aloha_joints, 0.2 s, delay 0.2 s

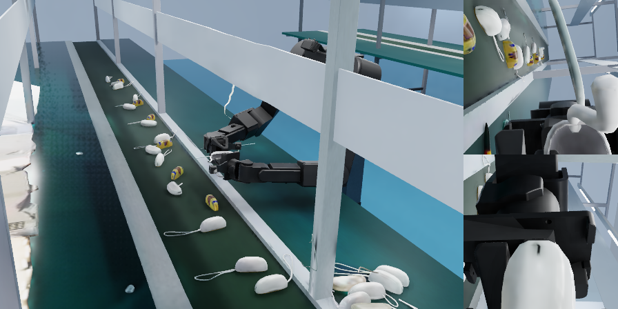R joints -32 17 42 -71 58 -4 -61, 452 18 161, -1 100 0, -2 0 100, 57. L joints 20 -10 -17 77 101 -1 -56, 487 27 149, 34 -94 -2, -9 -5 99, 2. Camera 1038 1681 808, -33 -88 -34, -94 35 0
[0.348, -0.179, -0.292, 1.336, 1.755, -0.021, -0.983, 0.02, -0.551, 0.304, 0.724, -1.239, 1.016, -0.077, -1.063, 0.57]

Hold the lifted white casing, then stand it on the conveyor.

[0.347, -0.179, -0.291, 1.336, 1.755, -0.019, -0.983, 0.00, -0.552, 0.300, 0.726, -1.236, 1.016, -0.073, -1.064, 0.16]
